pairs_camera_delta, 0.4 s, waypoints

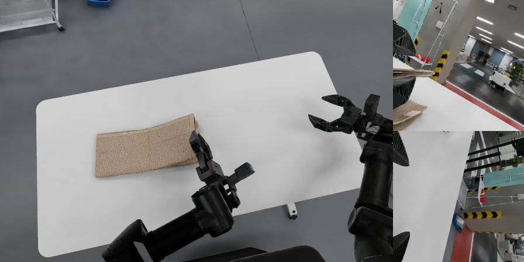R 415 -95 1112, -74 -41 53, 64 -67 38, 95. L -2 15 1028, -32 -82 47, 46 30 84, 33. Camera 1089, 0 -38 -92

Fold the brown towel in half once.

L: position x=+25 y=+15 z=-53 rotation rx=-0.6 ry=+7.9 rz=-3.9 grip=+63
